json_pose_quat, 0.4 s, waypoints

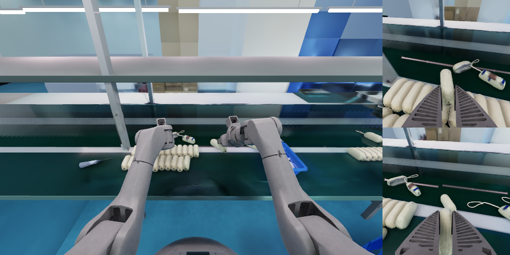R 582 -143 102, 74 14 -66, 18 -98 -1, 28. L 599 186 96, 78 19 -60, 24 -97 1, 29. Base. Camera -121 25 603, 86 0 -50, 0 -100 0
{"right": {"position": [0.582, -0.143, 0.102], "rotation": [0.040, -0.907, -0.080, -0.412], "gripper": 0.028}, "left": {"position": [0.599, 0.186, 0.096], "rotation": [0.051, -0.888, -0.107, -0.444], "gripper": 0.029}, "base": [0.000, 0.000, 0.000]}

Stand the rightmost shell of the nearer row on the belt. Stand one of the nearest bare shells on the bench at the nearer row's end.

{"right": {"position": [0.553, -0.104, 0.103], "rotation": [0.031, -0.908, -0.063, -0.412], "gripper": 0.022}, "left": {"position": [0.628, 0.236, 0.094], "rotation": [0.051, -0.890, -0.105, -0.442], "gripper": 0.024}}
